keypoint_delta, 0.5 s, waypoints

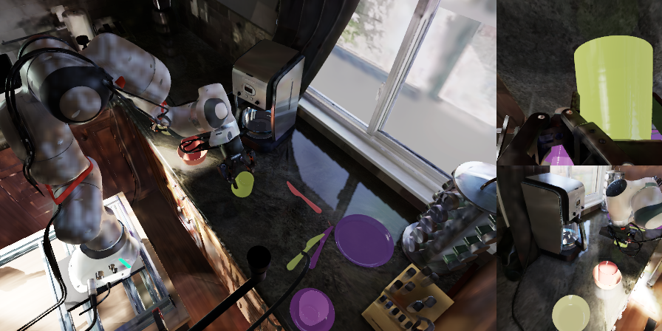R -14 836 644, 31 82 -48, 82 2 57, 66. Camera 915, 0 76 65, 100 0 0

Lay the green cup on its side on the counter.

R515467463484543605414539563
